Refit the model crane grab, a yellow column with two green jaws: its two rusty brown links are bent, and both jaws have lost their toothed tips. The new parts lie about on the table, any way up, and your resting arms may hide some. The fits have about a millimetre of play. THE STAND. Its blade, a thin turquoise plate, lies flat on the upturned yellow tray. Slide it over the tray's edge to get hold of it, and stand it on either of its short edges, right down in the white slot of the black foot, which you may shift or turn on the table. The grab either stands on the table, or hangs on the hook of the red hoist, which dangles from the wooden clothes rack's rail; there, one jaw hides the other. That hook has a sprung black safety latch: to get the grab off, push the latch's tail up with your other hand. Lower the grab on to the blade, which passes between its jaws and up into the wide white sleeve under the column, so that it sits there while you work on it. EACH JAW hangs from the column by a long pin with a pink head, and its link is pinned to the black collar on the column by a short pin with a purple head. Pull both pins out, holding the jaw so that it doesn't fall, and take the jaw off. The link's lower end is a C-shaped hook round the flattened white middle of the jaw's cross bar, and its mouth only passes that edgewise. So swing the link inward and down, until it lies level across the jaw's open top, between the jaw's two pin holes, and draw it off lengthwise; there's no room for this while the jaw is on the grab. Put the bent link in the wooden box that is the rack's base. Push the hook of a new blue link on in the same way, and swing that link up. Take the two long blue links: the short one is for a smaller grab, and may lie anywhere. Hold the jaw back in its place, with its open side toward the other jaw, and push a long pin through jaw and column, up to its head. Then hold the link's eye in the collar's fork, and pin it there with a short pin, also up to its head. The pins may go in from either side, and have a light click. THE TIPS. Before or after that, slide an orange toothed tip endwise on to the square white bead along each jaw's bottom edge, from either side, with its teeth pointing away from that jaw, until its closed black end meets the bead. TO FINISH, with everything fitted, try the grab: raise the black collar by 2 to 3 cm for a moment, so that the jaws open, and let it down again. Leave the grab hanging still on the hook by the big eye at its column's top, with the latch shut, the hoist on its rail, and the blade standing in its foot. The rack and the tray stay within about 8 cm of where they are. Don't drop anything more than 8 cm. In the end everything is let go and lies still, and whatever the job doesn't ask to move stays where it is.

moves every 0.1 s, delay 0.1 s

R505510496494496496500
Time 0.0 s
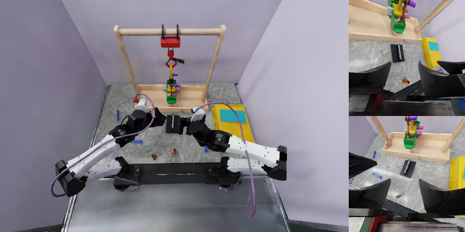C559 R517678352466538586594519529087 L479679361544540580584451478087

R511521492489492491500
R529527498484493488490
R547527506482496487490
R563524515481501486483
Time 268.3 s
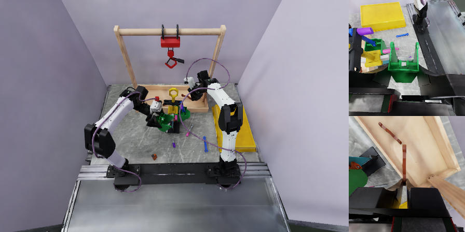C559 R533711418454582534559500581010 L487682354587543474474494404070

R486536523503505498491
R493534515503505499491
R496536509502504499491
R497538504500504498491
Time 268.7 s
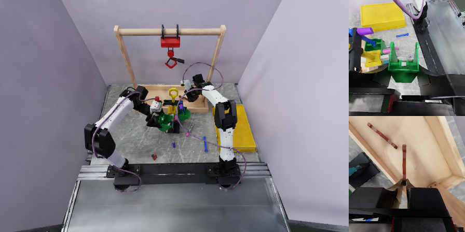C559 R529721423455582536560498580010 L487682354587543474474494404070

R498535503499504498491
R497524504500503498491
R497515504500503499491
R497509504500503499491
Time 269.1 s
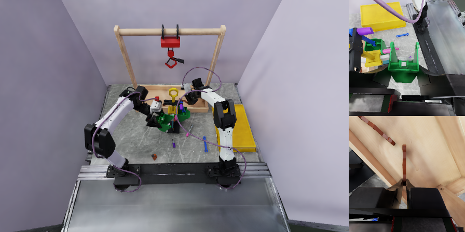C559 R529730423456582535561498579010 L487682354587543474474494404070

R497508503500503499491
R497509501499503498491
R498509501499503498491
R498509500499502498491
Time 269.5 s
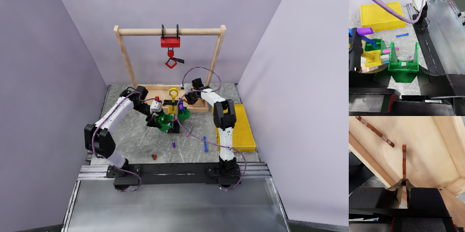C559 R529730424456582537562498579010 L487682354587543474474494404070

R498507500
R499503500
hold
R501498501
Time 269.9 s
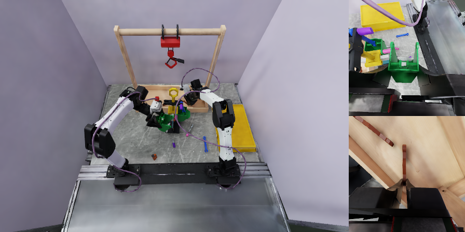C559 R528732424458583536563498578010 L487682354587543474474494404070

hold
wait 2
R500499500500500500521 L507490508501494495490
R500499500500500500521 L514481515502487489490
R502500497498500500519 L516474512502482485490
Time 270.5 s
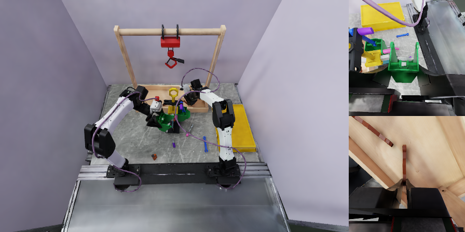C559 R528732424458583537563497578019 L487681354587542476476495403070

R503502493496500499500 L516471506501480483490
R503493490495500499500 L516467504500478480490
R504485486494500498500 L517467505500477479490
R503466489495499499500 L516472509499473477490
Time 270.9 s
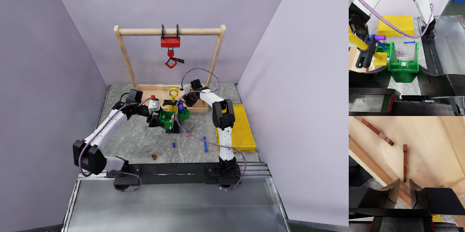C559 R529732423458584536563498578030 L489676354594533493492499400070

R502447493 L514472514500469475490
R511432492499501500500 L512471519500464472490
R520425490501503500500 L510467523501461469490
R534434472496510497500 L508463523502459465490
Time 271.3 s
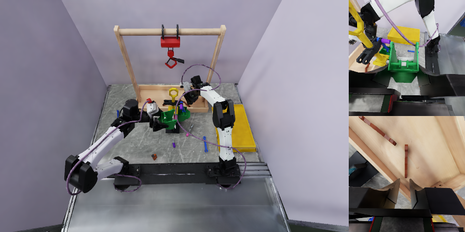C559 R529724422460586532563500578030 L493672352597515518519495402070

R544441459493517495500 L505460523503458463490
R545462440485525492500 L510469511501465465490
R540485422477529489500 L514476500500472468490
R534505411471531488507 L512479499500476472490
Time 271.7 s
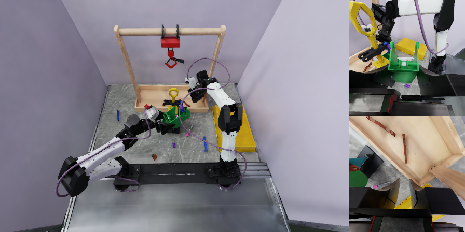C559 R539709412467588533573502568030 L499670351590494543542487410070

R531515408468533487507 L508481503500477474490
R528515408469533487508 L501481512500478478490
R526510411471533487500 L496483515500480481490
R525508416474532488505 L491484514500485484490
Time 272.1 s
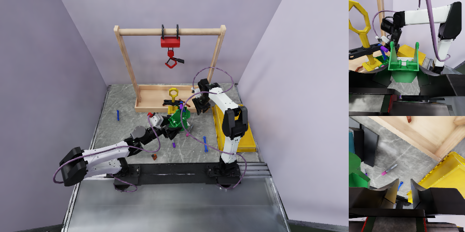C559 R547715387485598512590509543037 L506669346583483554550480416070

R523509421476530489500 L490484511501489487490
R521516426477526489500 L491488508501492489490
R519520430478522490500 L493492505501495491490
R513524442482516491500 L494493504501496492490
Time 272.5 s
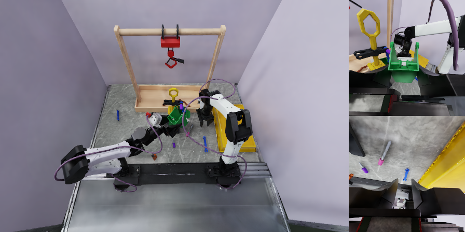C559 R553721366494600492598507516041 L505666349576478561556477421070

R508525452486512493500 L495495503500497493490
R504518469492508495500 L495495503500497494490
R502512481496505496500 L496492501501498494490
R500503490499503498500 L497490500502499494490
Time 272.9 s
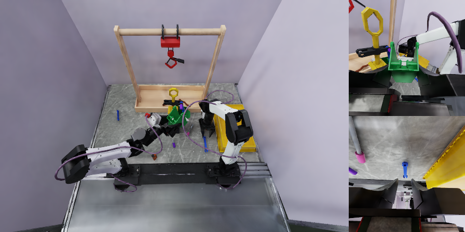C559 R555730352499598478600502504041 L504667350574477563558475423070

R501499493 L499490499502500495490
R502496492 L500493499502500497490
R503494492 L501497499
R503494492498501498500
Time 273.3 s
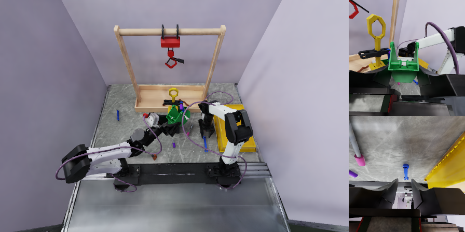C559 R555732352498598479600502502041 L504665350572472563557473423070

R503494491497500498500
R503494491497500498500 L500502500
R503495492497500498500 L500502500
R503496493497500498500 L500502500
